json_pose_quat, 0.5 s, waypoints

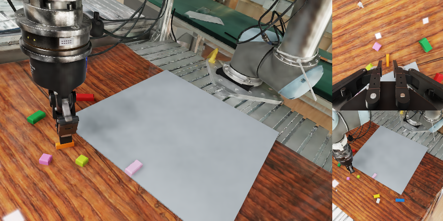R 612 -62 43, 0 0 -100, -33 -94 0, 26. Camera 761 238 370, -66 -44 -60, -67 71 21
{"arm": {"position": [0.612, -0.062, 0.043], "rotation": [0.001, 0.986, -0.168, -0.001], "gripper": 0.026}}

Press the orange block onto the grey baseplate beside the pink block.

{"arm": {"position": [0.611, -0.062, 0.020]}}
